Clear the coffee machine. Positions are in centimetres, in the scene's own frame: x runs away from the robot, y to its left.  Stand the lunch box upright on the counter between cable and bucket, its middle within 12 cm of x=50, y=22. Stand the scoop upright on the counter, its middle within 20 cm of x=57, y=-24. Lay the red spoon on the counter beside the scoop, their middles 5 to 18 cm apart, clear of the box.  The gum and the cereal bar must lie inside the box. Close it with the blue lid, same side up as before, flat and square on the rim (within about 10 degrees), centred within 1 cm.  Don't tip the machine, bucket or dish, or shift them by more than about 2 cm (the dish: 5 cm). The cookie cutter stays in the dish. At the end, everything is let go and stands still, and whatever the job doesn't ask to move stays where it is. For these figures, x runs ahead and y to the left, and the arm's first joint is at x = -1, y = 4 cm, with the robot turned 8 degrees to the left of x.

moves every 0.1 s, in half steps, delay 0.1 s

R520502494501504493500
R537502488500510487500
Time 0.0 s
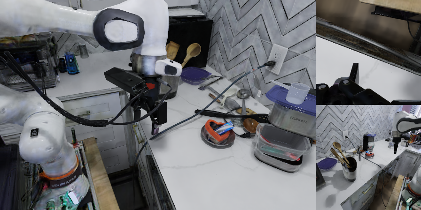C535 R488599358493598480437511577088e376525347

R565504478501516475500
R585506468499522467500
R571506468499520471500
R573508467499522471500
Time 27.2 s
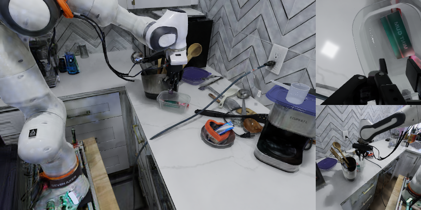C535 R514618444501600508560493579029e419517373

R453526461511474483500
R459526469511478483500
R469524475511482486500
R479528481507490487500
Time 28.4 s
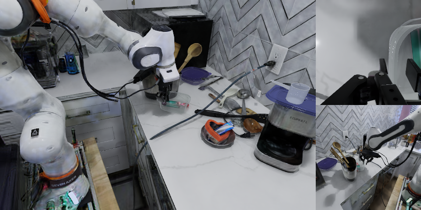C535 R507628438507598516544482588029e410516369

R501516502
R500512500502500495500
R500508500502500495500
R500508500502500495500
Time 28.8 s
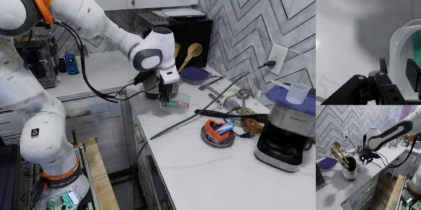C535 R507630438507598516544482588029e411516370

R500508500502500495500
R497506499
R496504497
hold
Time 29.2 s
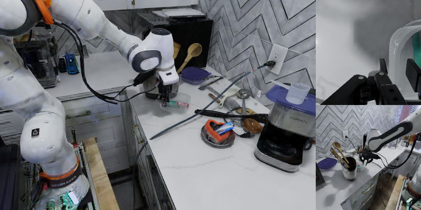C535 R507631439508598517544481588029e411516369

R498498496
R499496498
R499496498
R499496498
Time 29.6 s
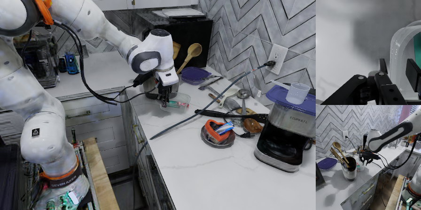C535 R507631438509598517544481588029e411516369

R499496498
hold
hold
hold
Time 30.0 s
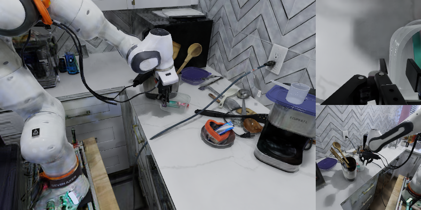C535 R507631438509598517544480588029e410516369

hold
hold
R498500501500500500470
R498500501500500500470
R500500500500500500474
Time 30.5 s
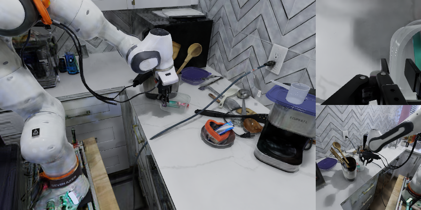C535 R507631438509598517544480588016e410516369

R500500500500500500484
R500500500500500500493
R500500500500500500494
R500500500500500500494
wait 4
R500496500505500497494
R500490500513500495494
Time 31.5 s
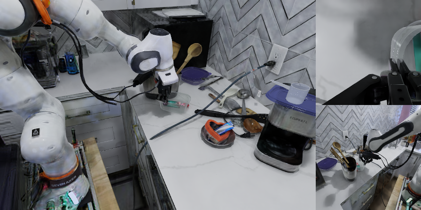C535 R507631438509598518544480588006e410516369

R502488499520500492494
R504488494525500487494
R506490490528500485494
R505492488528500485494
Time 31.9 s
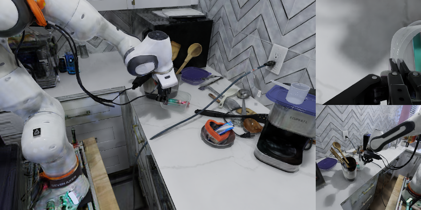C535 R507629439512595529543468584006e408516366

R507494487528500485494
R507494487528500484494
R506494490526500485494
R504494491522498486494
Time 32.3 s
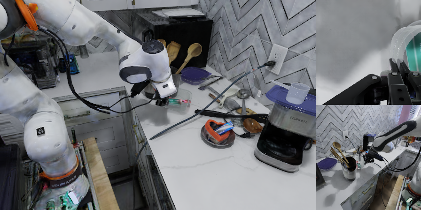C535 R508629437518589542542455579006e406516363

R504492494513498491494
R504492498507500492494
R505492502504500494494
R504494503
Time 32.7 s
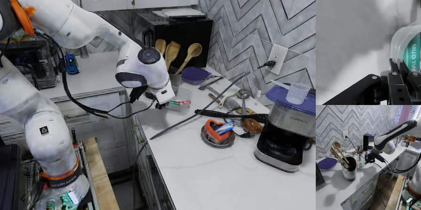C535 R508629436520585548540448575006e406516360

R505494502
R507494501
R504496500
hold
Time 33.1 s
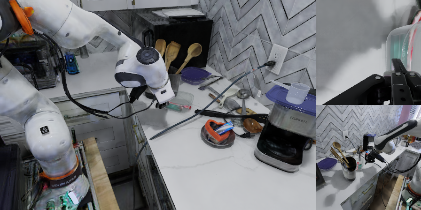C535 R508628436522584549539447575000e405516359

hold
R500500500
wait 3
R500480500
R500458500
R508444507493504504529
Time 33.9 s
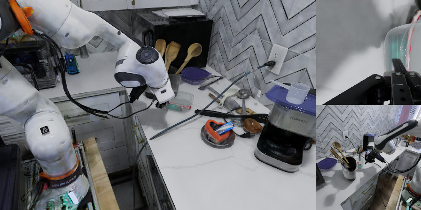C535 R508627436523584549538446575000e405516359

R514436511486508512529
R526446520476516519527
R536462526467520524517
R545478531462524526508
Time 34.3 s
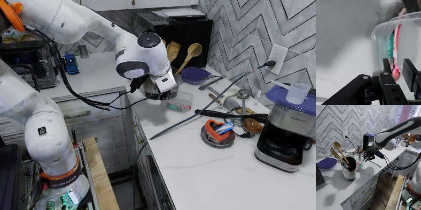C535 R510618438522587543541451577026e402517360

R551490534459526530500
R558498535459528530500
R560500534463526528500
R555502528470522524500
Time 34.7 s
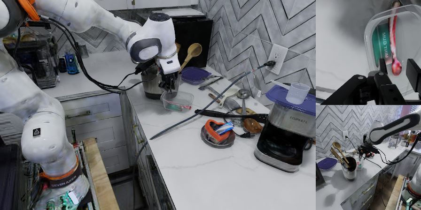C535 R514614443515596525553471579030e407516367

R549502522473520523500
R544502516476518519500
R539500514477516516500
R535498511478516514500
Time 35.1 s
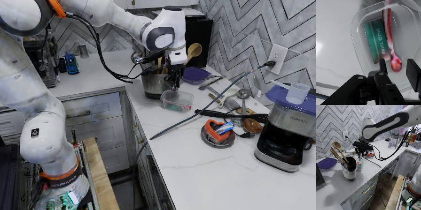C535 R519614446508599513561484578030e418517372

R529500508481514512500
R528500506483512511500
R527500504483512511500
R527498504481512512500
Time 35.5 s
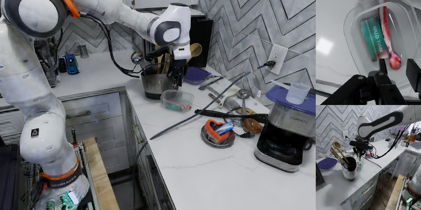C535 R521613448505600507564492576030e424518375

R523500502485512510500
R521502501488510506500
R516504496491508505500
R512504494491506505500
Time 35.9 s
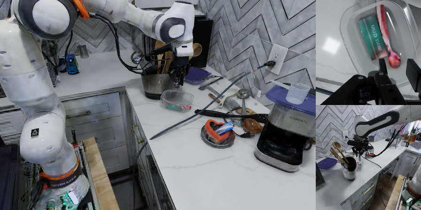C535 R523613450502600503566496575030e429519376

R510502493493506504500
R510502493493506504500
R509502495495506503500
R507504496
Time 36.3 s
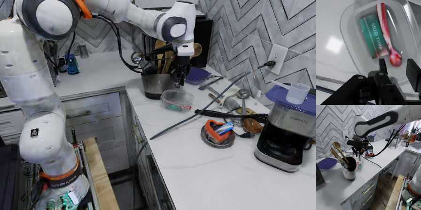C535 R524613449501600501568499574030e430520377

R504504498
R502502499
hold
hold
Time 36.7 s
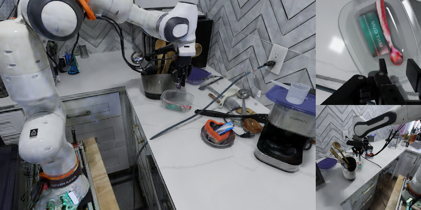C535 R525613449500600500569500573030e431520377

hold
hold
hold
hold
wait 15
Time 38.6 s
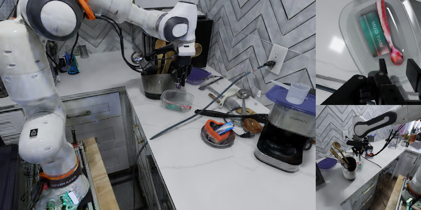C535 R524613449500600500569500573030e431520377

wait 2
R505510497496492497470
R509520495493484495470
R517538489487472493473
R522550491484464490483
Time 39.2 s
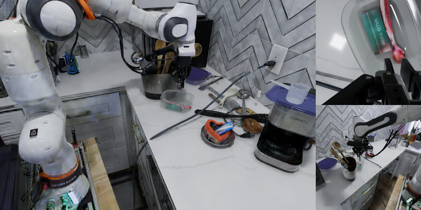C535 R524614447501600497566501575012e431520377

R529562494483458489493
R530568498483456489500
R530570501486460489500
R528568502489466492500
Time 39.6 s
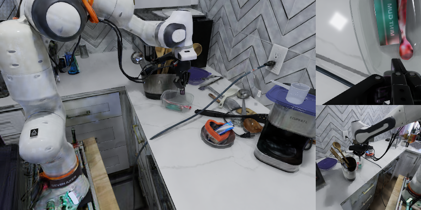C535 R527621443508599488552506585000e433521378

R522550507493476495500
R518546509496482497500
R516540510499488498500
R516540510502490499500
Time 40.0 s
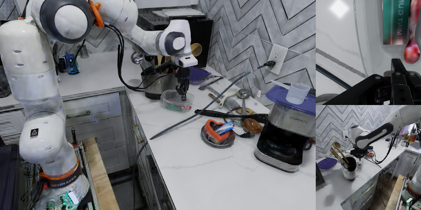C535 R529629442512598484544510589000e436522379

R514534511502492499500
R514532511502494499500
R515528508502494499500
R517528507
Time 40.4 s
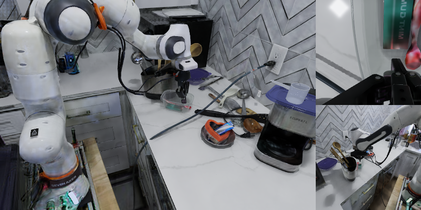C535 R529632442512598483542510590000e437523380

R517530507
R516530505
R516528505
R516522505
